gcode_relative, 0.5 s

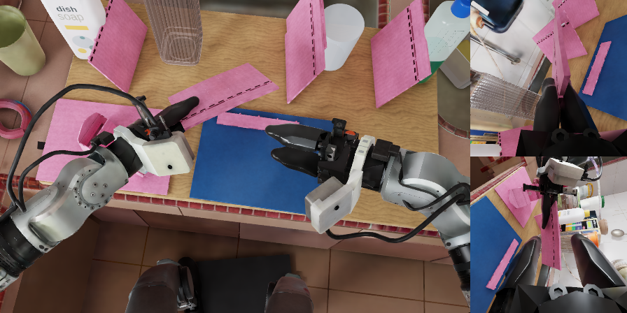R 276 -113 192, 44 86 -25, 34 9 94, 33. L 358 -11 136, 64 -73 -25, -61 -28 -74, 3. Camera 91 -47 698, 32 -3 -95, -9 -100 0

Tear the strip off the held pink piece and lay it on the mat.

T1 G91 G1 X5.8 Y5.6 Z-7.6 A-1.2 B4.6 C0.2 S33.9
T2 G91 G1 X-11.3 Y3.1 Z-2.4 A3.3 B-5.2 C-4.0 S0.0
